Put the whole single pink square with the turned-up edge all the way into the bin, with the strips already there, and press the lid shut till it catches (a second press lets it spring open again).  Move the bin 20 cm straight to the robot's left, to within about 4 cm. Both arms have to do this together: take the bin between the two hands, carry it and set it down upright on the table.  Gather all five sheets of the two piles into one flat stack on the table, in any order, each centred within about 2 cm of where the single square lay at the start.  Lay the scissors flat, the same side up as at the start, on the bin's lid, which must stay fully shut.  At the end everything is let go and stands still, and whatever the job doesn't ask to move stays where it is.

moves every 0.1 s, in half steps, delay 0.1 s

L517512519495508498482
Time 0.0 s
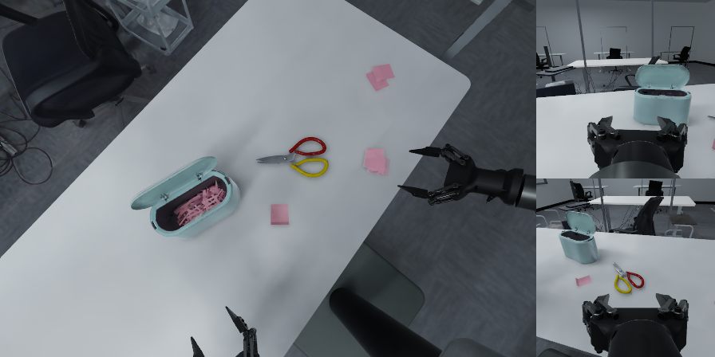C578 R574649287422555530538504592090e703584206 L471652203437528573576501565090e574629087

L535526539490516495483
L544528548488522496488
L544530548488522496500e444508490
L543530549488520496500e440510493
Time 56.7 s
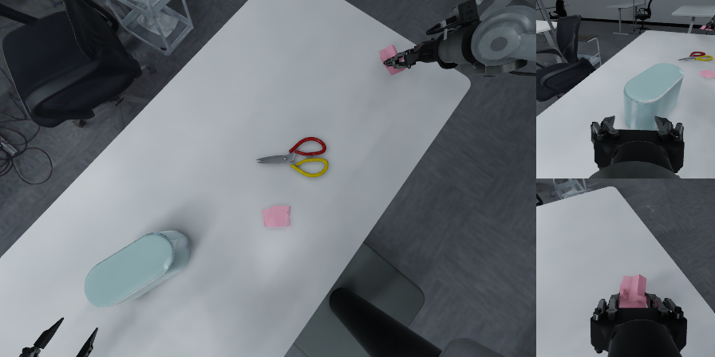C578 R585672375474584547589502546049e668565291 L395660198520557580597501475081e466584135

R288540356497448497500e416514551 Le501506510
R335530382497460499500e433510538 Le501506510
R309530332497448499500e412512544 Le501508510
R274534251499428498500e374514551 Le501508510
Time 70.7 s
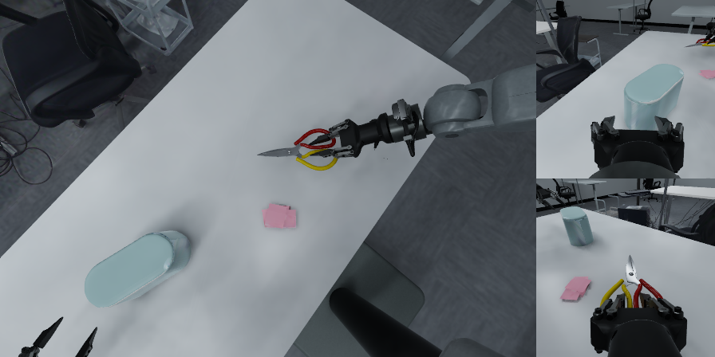C578 R526667303419557489489503599030e653558299 L395660199520557580597501475081e466584135

R496490501 Le501508510
R497494497 Le501508510
R496494499 Le501506510
R496494501 Le501506510
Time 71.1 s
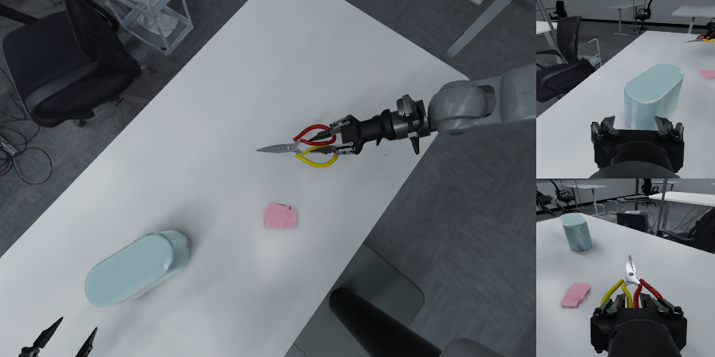C578 R525664304418556490490502599030e656557298 L395660199520557580597501475081e466584135

R497496499 Le501508510
Le501508510
Le501506510
Le501506510
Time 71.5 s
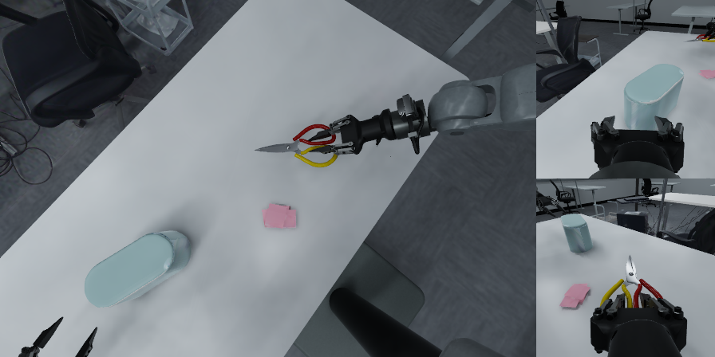C578 R525664304418556490490502599030e656557298 L395660199520557580597501475081e466584135

Le501508510
Le501508510
Le501508510
Le501506510
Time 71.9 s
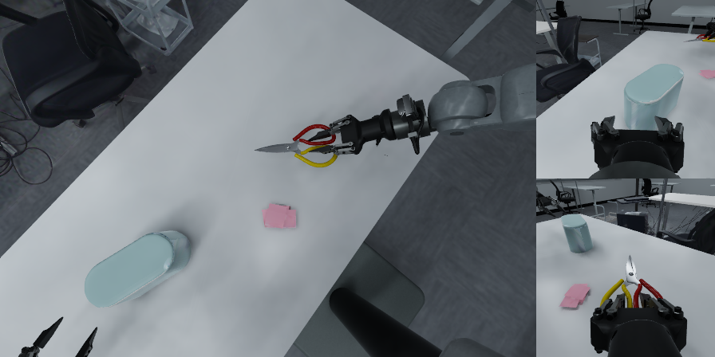C578 R525664304418556490490502599030e656557298 L395660199520557580597501475081e466584135

Le501506510
Le501508510
Le501508510
Le501506510
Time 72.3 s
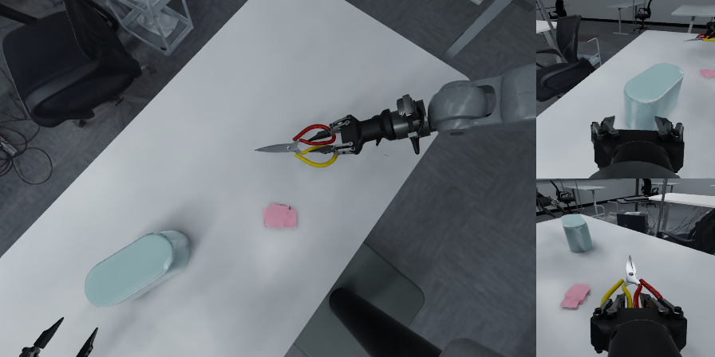C578 R525664304418556490490502599030e656557298 L395660199520557580597501475081e466584135

Le501506510
Le501508510
Le501508510
Le501506510
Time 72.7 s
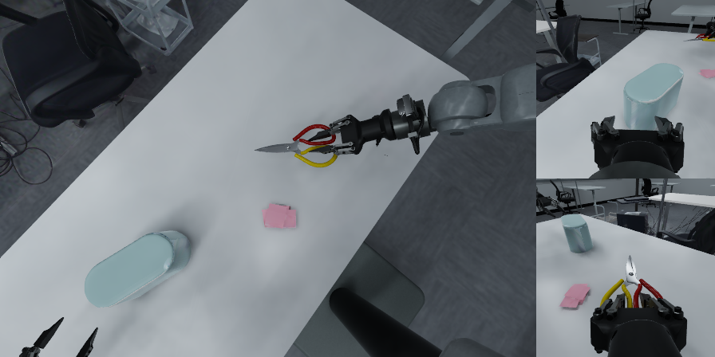C578 R525664304417556490490502599030e655557298 L395660199520557580597501475081e466584135

R492500503501498497490e492498503 Le501508510
R471498508505492496490e470496513 Le501508510
R436492512513484493490e438492524 Le501508510
R397488509518478491490e406494533 Le501508510
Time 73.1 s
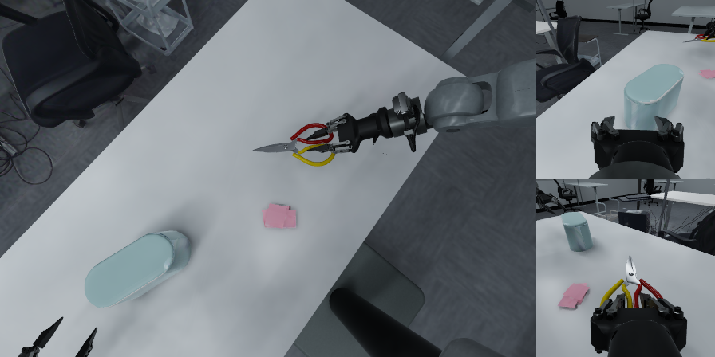C578 R520664305420559489485499599030e649557300 L395660199520557580597501475081e466584135

R359482490520472491490e375500536 Le501508510
R324476462519468493490e350510532 Le501506510
R294470426516468497490e331524521 Le501506510
R277466384509468501490e322542506 Le501506510
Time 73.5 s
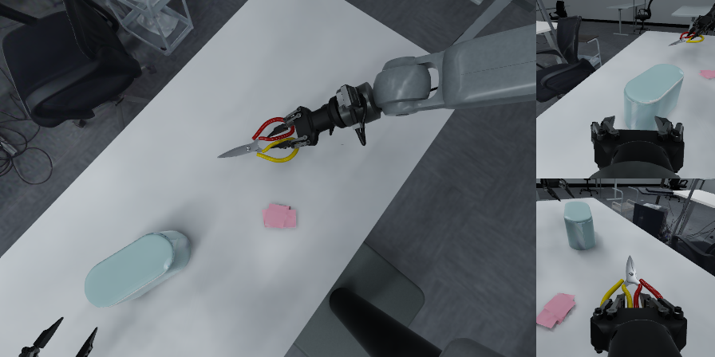C578 R495661303425564483469489594030e628558304 L395660199520557580597501475081e466584135

R272462341501470504490e317558486 Le501506510
R284462309493474505490e323568467 Le501506510
R307460288485478505490e336576450 Le501506510
R334460283480482505490e355578437 Le501508510
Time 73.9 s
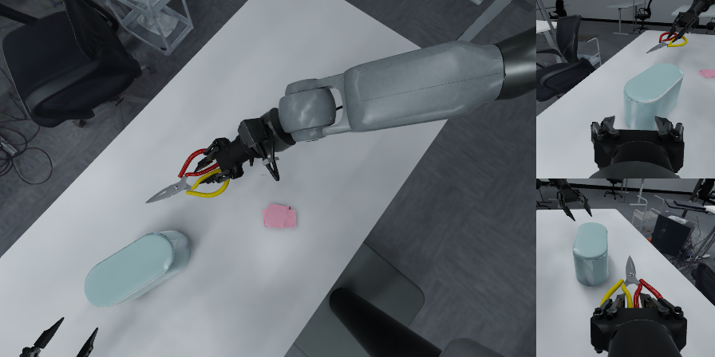C578 R454654275429564471453487587030e596568302 L395660199520557580597501475081e466584135

R369462296477486502490e378574431 Le501508510
R401466323475488500490e403564435 Le501506510
R433472363479492501490e429548444 Le501506510
R462486416487496500490e460530463 Le501508510
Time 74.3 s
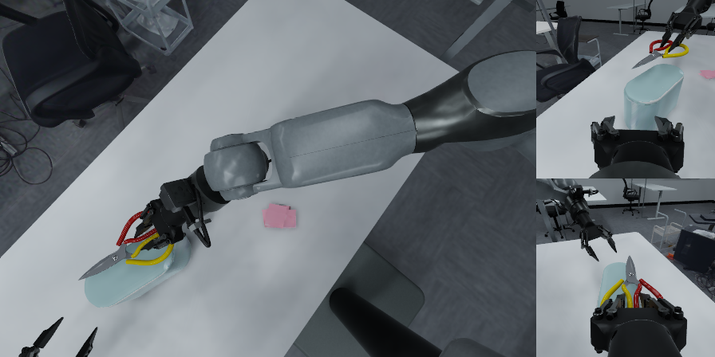C578 R430646239431557456445499584030e574581291 L395660199520557580597501475081e466584135

R484494461494498500490e481514483 Le501508510
R495500491 Le501508510
Le501506510
Le501506510
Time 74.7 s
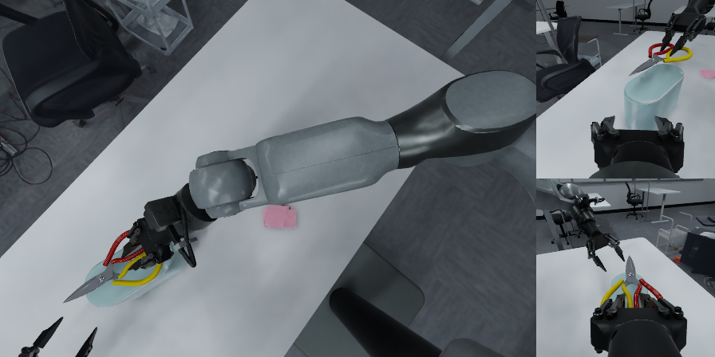C578 R427645232432556453445502583030e570584287 L395660199520557580597501475081e466584135

R499498496 Le501508510
R499498496 Le501508510
Le501506510
Le501506510
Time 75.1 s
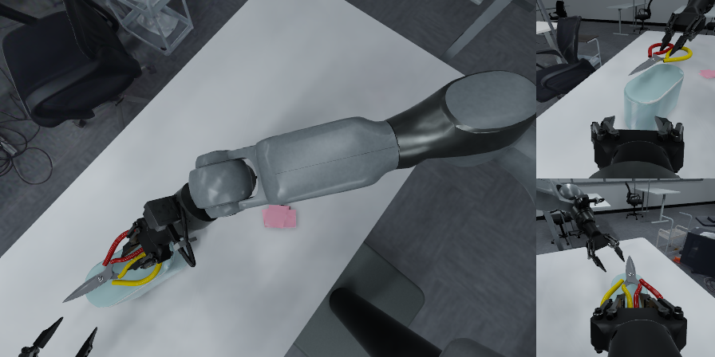C578 R427645232431556453444502583030e570584287 L395660199520557580597501475081e466584135

Le501508510
Le501508510
Le501506510
Le501506510
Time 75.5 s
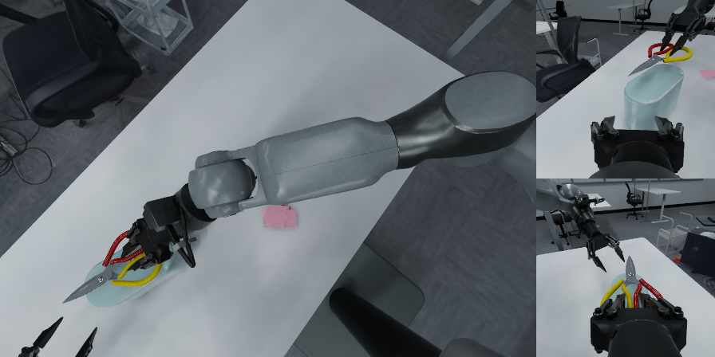C578 R427645232432556453444502583030e569584287 L395660199520557580597501475081e466584135

Le501508510
Le501508510
Le501506510
Le501506510
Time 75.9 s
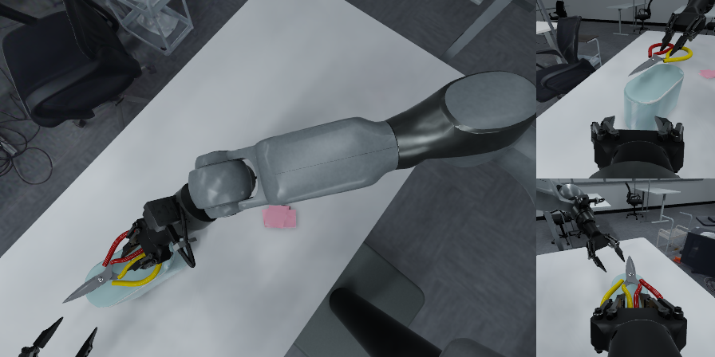C578 R427645232432556453444502583030e569584287 L395660199520557580597501475081e466584135

Le501508510
Le501508510
Le501506510
Le501506510
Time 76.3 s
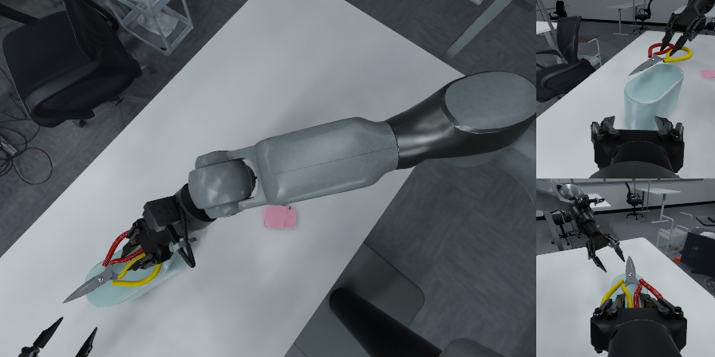C578 R427645232432556453444502583030e569584287 L395660199520557580597501475081e466584135

Le501508510
Le501508510
Le501506510
Le501506510
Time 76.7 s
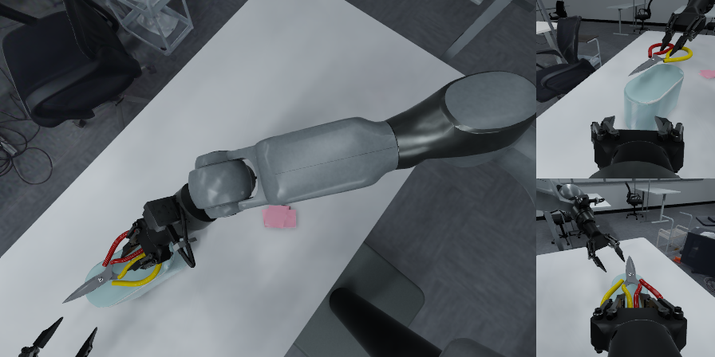C578 R427645232432556453444502583030e569584287 L395660199520557580597501475081e466584135

Le501508510
Le501508510
Le501506510
Le501506510
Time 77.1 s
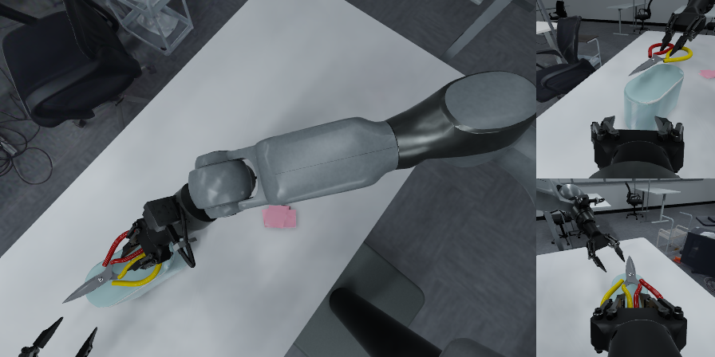C578 R427645232432556453444502583030e569584287 L395660199520557580597501475081e466584135

Le501508510
Le501508510
Le501506510
Le501506510
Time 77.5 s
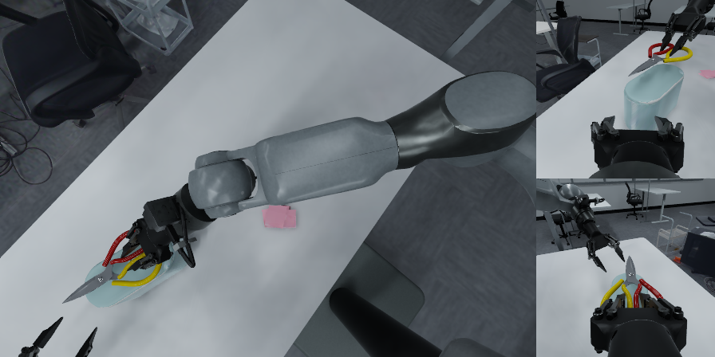C578 R427645232432556453444502583030e569584287 L395660199520557580597501475081e466584135

Le501506510
Le501508510
R500520500 Le501506510
R500538500 Le501506510
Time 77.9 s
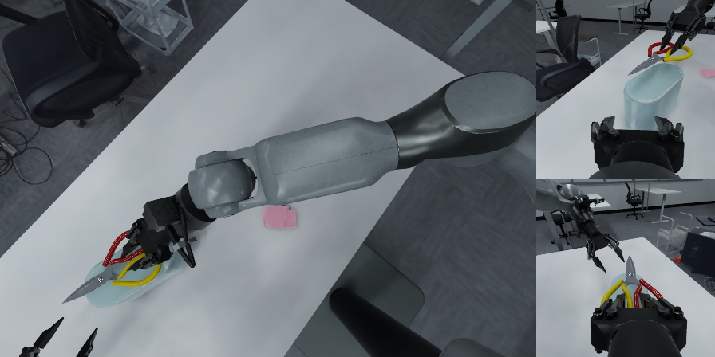C578 R427645232431555453444502583030e569584286 L395660199520557580597501475081e466584135

R502540499 Le501506510
R503534497 Le501506510
R501526497 Le501506510
R501526497 Le501506510
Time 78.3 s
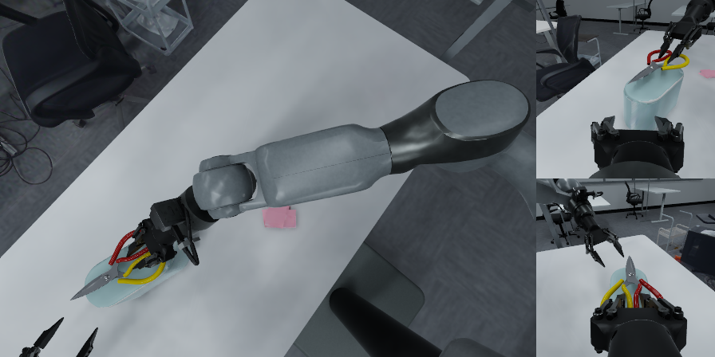C578 R427651232431555453445503583030e569587285 L395660199520557580597501475081e466584135

R502524499 Le501508510
R502520499 Le501508510
R502518499 Le501508510
R502516499 Le501508510
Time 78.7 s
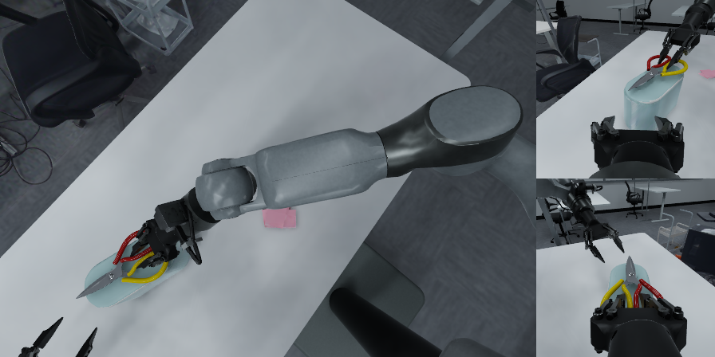C578 R427655232431555453445503583029e569589284 L395660199520557580597501475081e466584135

R502516499 Le501506510
R502514499 Le501506510
R501510497 Le501508510
R499506498 Le501508510
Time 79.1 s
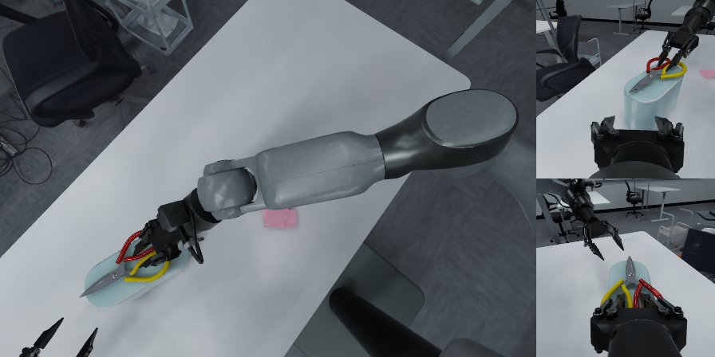C578 R427657232432555453445503583029e569590284 L395660198520557580597501475081e466584135

Le501508510
Le501506510
Le501506510
Le501508510
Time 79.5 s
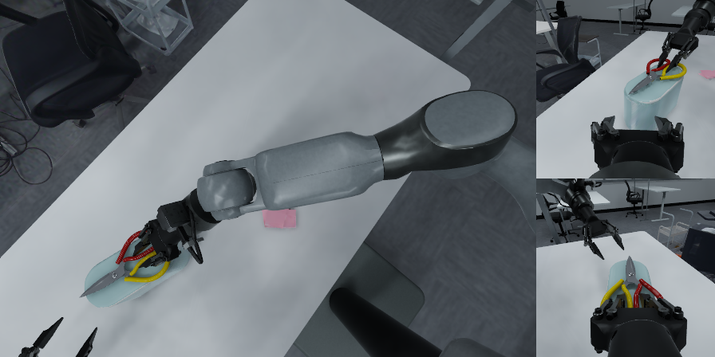C578 R427657232432555453445503583029e568590284 L395660199520557580597501475081e466584135

Le501508510
Le501508510
Le501506510
Le501506510
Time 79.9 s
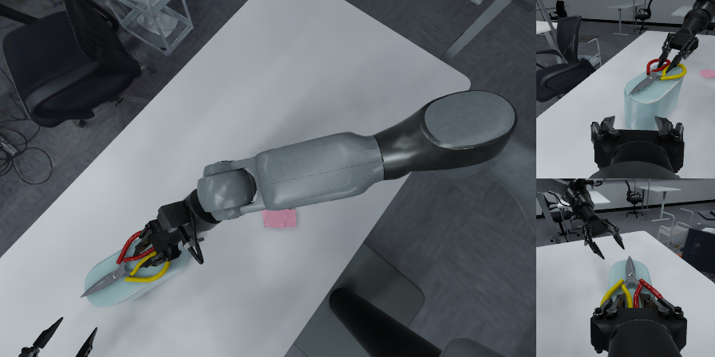C578 R427658232432556453444502583029e568590284 L395660199520557580597501475081e466584135

R500500500500500500518 Le501506510
R500500500500500500518 Le501506510
R500500500500500500516 Le501506510
R503502501499500498505 Le501506510
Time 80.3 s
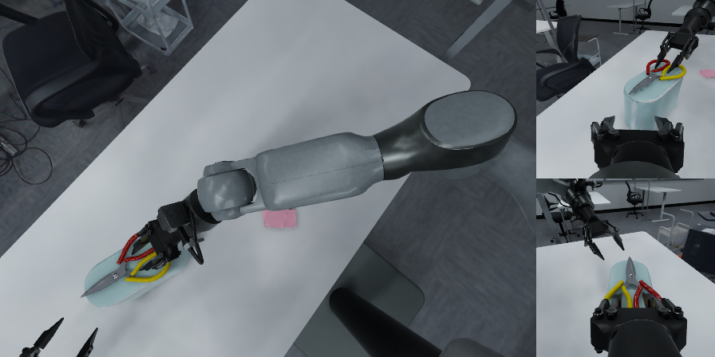C578 R427657231431555453444502583045e568590284 L395660198520557580597501475081e466584135

Le501508510
Le501508510
Le501508510
Le501508510
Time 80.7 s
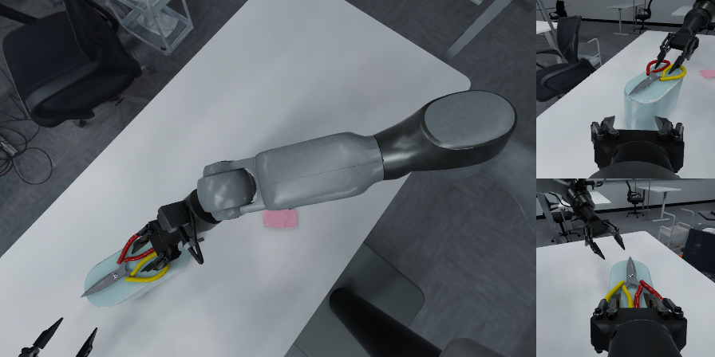C578 R427658231432555452444503583046e568589284 L395660199520557580597501475081e466584135

Le501508510
R506468504 Le501508510
R509436507 Le501508510
R529408524 Le501508510
R550404540 Le501508510
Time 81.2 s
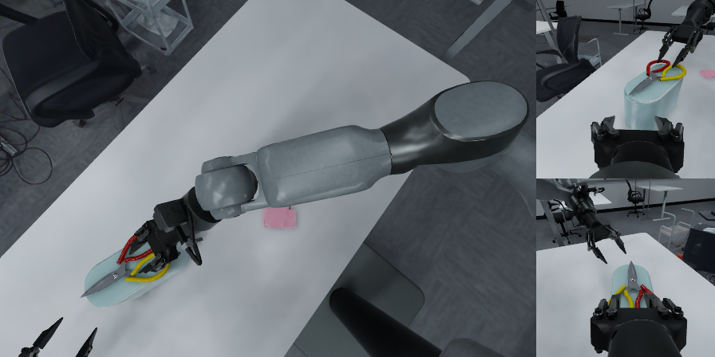C578 R429650231433556452444504583046e570587286 L395660199520557580597501475081e466584135

R538442535 Le501508510
R514478521 Le501508510
R503500503 Le501506510
Le501506510
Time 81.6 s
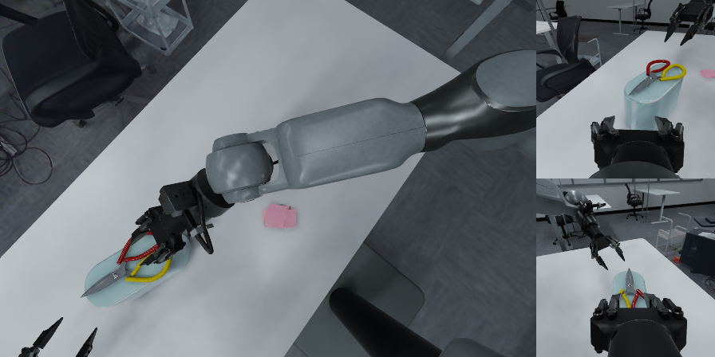C578 R434640237432555452444503583046e577582292 L395660199520557580597501475081e466584135

Le501506510
Le501506510
Le501508510
Le501508510
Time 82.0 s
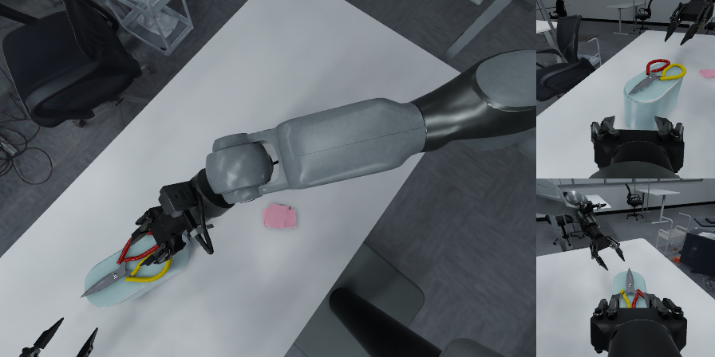C578 R434640236432555452444503583046e577582292 L395660198520557580597501475081e466584135

Le501506510
Le501506510
Le501508510
Le501508510
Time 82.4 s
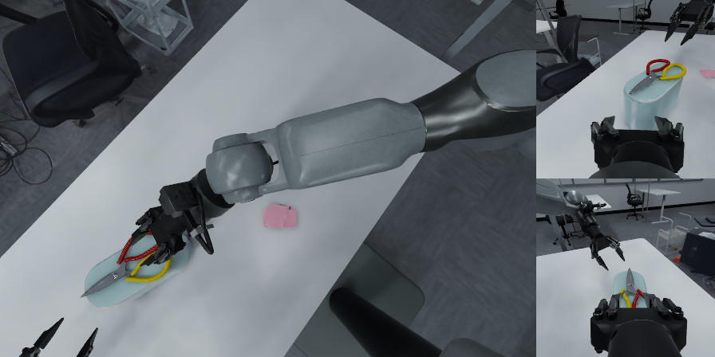C578 R434640236432555452444503583046e577582292 L395660198520557580597501475081e466584135

Le501508510
Le501508510
Le501508510
Le501508510
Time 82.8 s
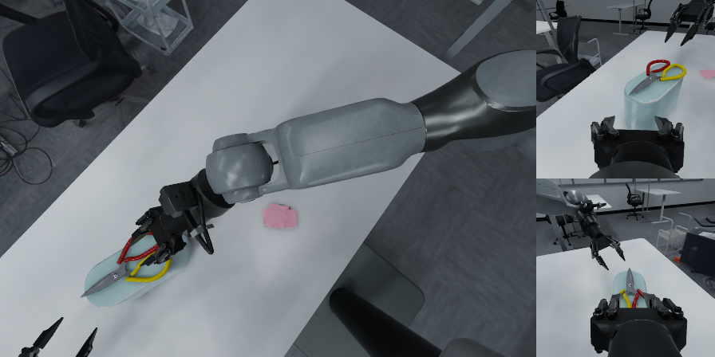C578 R434640236432555452444503583046e577582292 L395660199520557580597501475081e466584135

Le501508510
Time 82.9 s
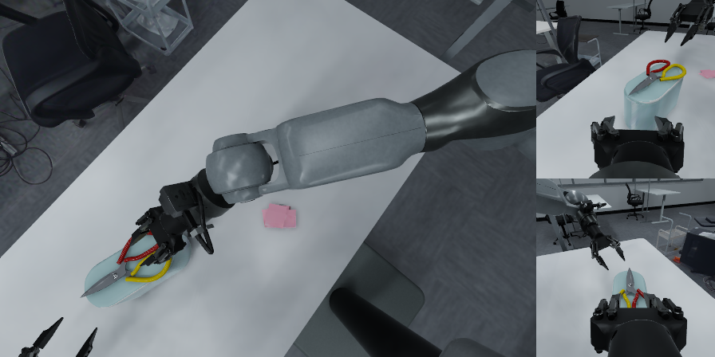C578 R434640236432555452444503583046e577582292 L395660199520557580597501475081e466584135

done
